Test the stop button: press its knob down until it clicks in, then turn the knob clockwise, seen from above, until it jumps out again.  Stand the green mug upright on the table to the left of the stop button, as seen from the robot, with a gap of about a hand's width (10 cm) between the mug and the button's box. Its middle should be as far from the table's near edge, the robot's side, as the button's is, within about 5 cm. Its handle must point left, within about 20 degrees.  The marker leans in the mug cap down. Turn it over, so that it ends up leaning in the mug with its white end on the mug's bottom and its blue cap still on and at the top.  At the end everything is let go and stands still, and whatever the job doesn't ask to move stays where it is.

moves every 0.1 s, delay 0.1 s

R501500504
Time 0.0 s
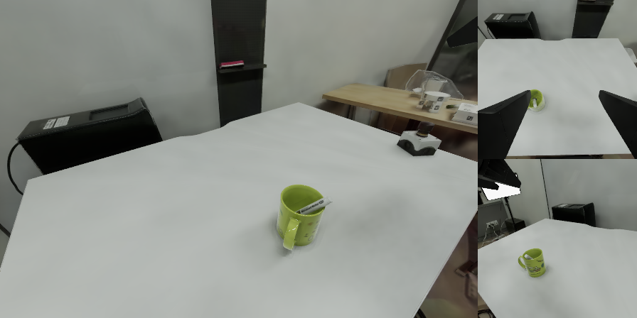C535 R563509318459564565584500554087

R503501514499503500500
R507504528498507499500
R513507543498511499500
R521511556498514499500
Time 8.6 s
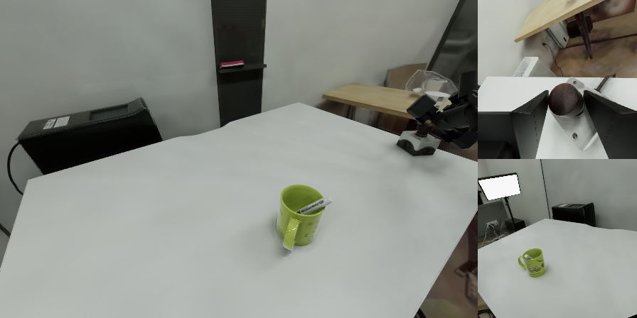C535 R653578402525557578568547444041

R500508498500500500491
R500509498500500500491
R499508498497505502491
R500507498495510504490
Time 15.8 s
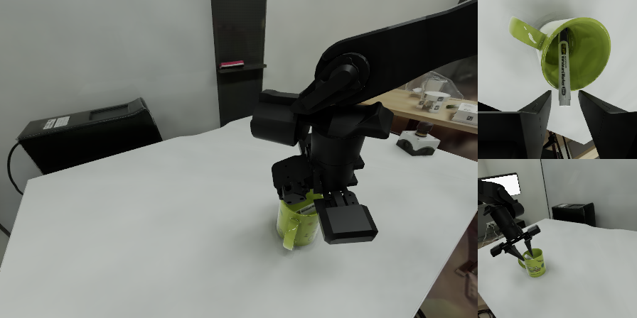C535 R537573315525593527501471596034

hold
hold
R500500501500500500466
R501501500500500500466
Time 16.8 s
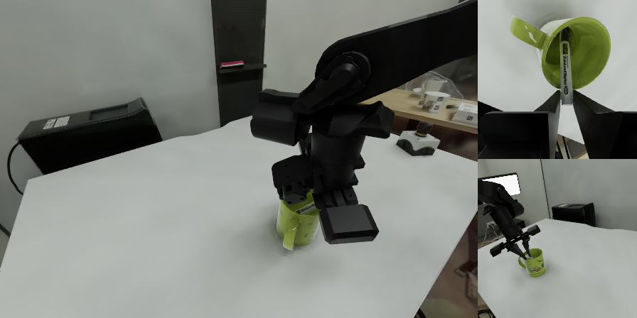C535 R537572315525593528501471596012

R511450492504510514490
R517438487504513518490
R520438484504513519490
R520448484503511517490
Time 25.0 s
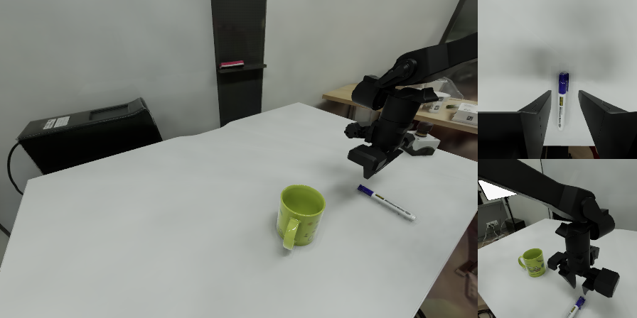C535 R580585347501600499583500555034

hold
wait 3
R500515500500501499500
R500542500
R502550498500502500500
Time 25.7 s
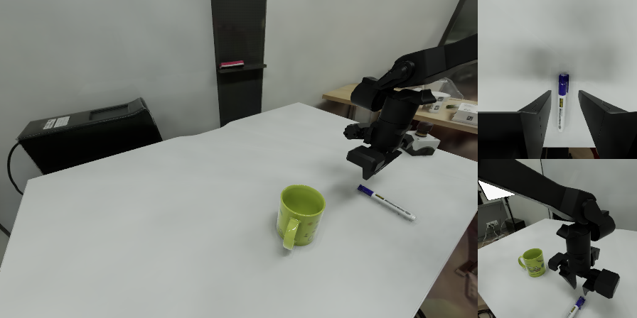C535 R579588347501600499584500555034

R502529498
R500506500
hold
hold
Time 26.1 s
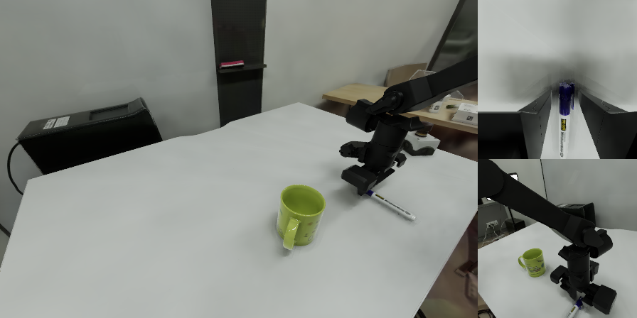C535 R580599347501600499584500554034

hold
R500501500499500499466
R500502500499500499466
R499502500500500500481
R500501500500500500488
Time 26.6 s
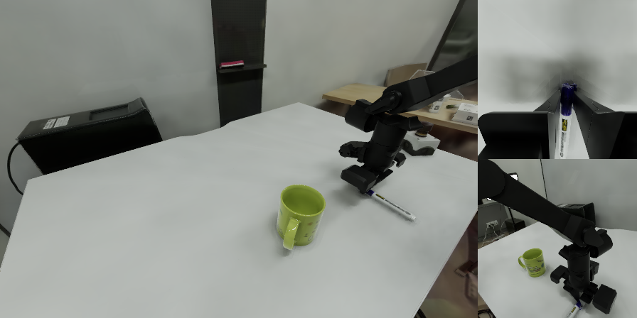C535 R580599347502600498584500554013

R501501499500500500488
R500501500500500500488
hold
hold
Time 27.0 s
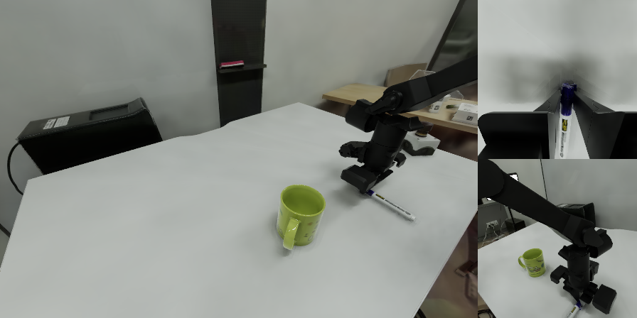C535 R580599347502600499584499554013

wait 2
R495497501502499500490
R481486506509498501490
R461470510517497502490
R442451512525497505490
R430436508530497510490
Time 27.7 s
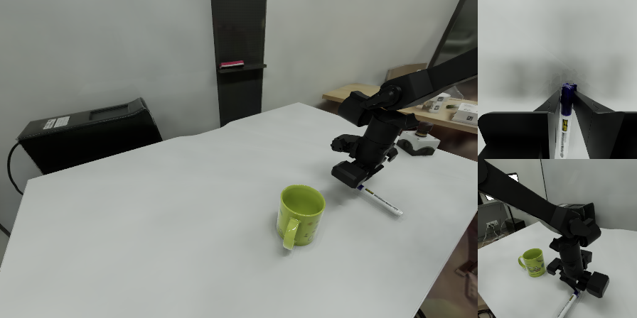C535 R569592349499599514583493556013

R421424498533497515490
R420416485532498519490
R425412474529498523490
R436415466525497525490
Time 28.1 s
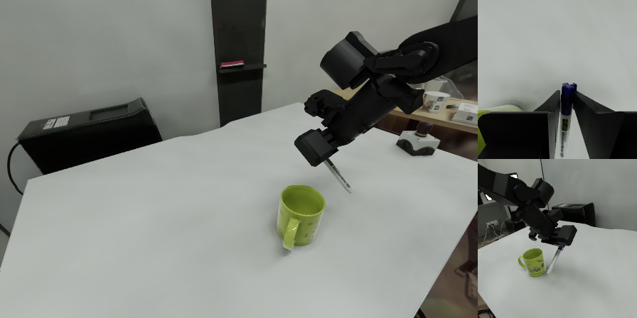C535 R538562347478582554583487554013

R451424463520497524490
R467441467514498519490
R482463479508499512490
R494484491503500505490
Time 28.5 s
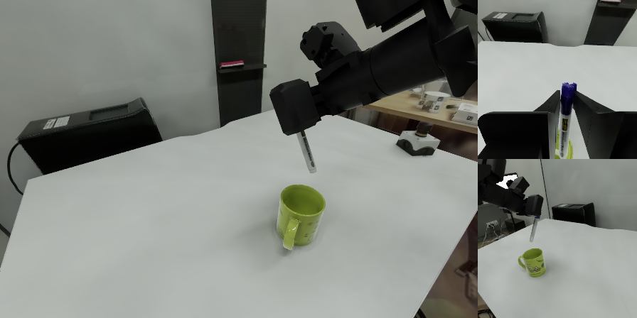C535 R518535335456556570583497555013

R501495499
R502499500
R501498500
hold
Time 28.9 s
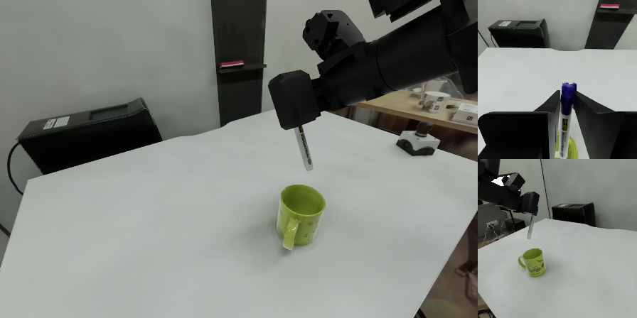C535 R518533334454554571583499555013

R501497500
R500498500
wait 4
R499505501
R498518502
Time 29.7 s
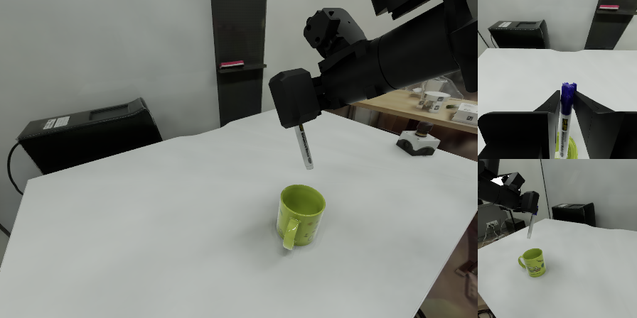C535 R518533334454554571584499555013

R496535501
R497549499
R500556497
R503558495
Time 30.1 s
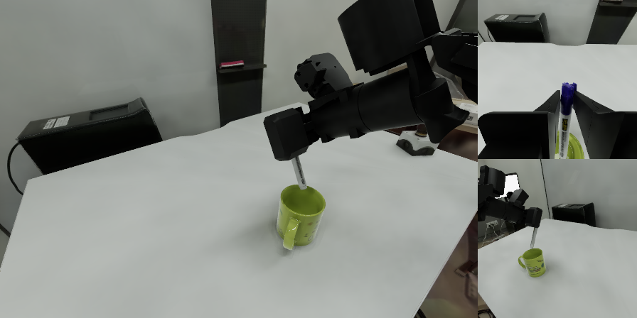C535 R517548334454554571584498555013

R506555492
R509548490
R510536491
R506522493
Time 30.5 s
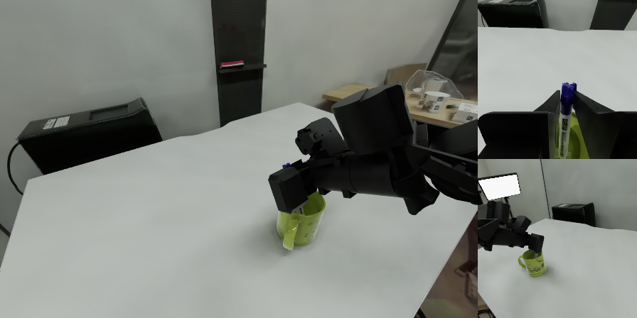C535 R520568330455554571583498555013

R503509497
hold
hold
hold
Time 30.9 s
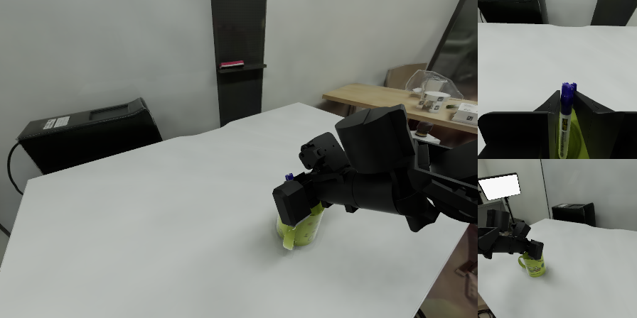C535 R521572329454554571583498555013

hold
R500501500500500501518
R500502500500500500518
R500501500500500500517
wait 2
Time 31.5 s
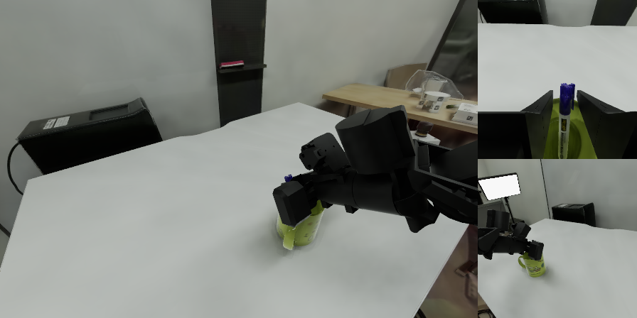C535 R521572329454554571584498555030

hold
hold
hold
R500492500
R501474498
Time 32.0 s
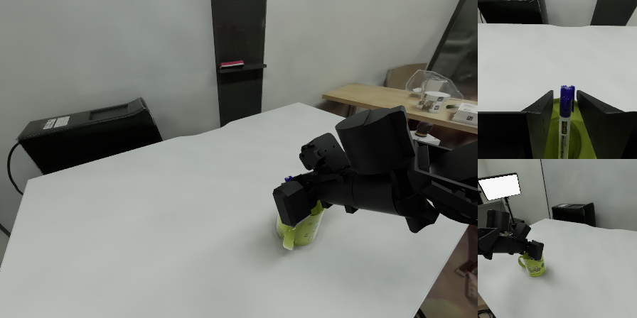C535 R521572329454554571584498555029

R502458496
R503462496
R502482498
R500496499
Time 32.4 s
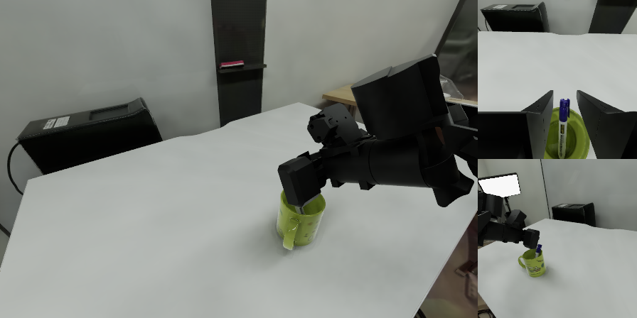C535 R522560328454554571583499555029

hold
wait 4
R502501500499500499500
R506506500495501497500
R511512498491502494500
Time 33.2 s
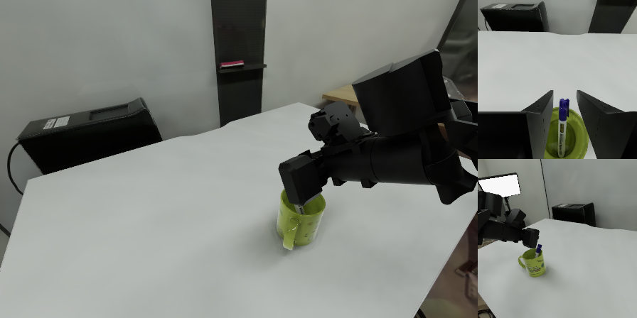C535 R522560327455555570584498555029

R515516496487502492500
R519517493485503491500
R523517492484504491500
R524515490484504491500
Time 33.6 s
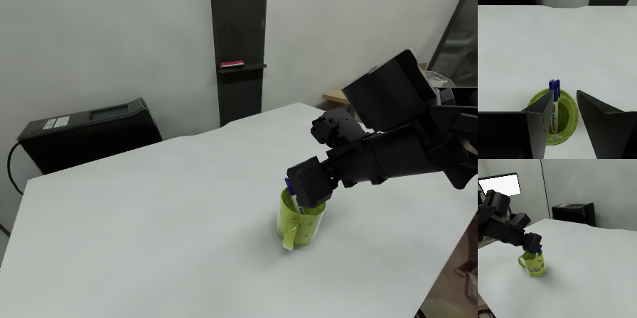C535 R529566325465571560586498552029

R522511489486503492500
R518508490488503494500
R511504494493502496500
R504501498497501498500
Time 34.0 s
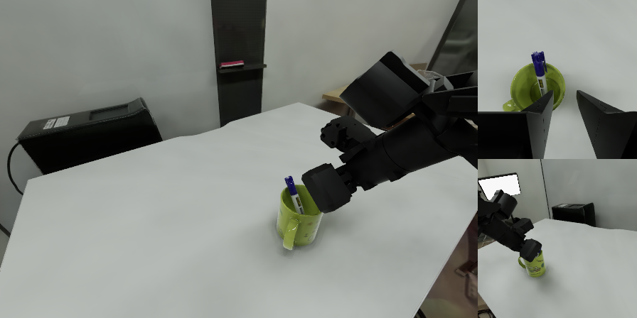C535 R537570321475584548588499548029

R501500499
hold
hold
hold
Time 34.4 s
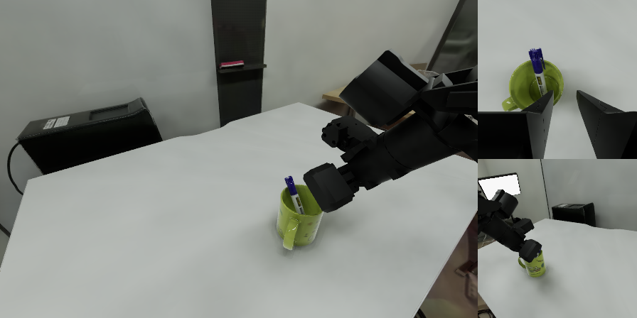C535 R538570321476585546588499547029

hold
R496511505
R490530514
R489535516
R494519509
R497504503
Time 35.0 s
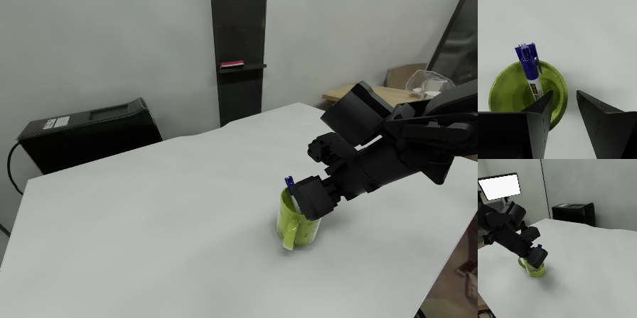C535 R535580325477586546588498547029

R499499501
hold
hold
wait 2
R500500500500500501471
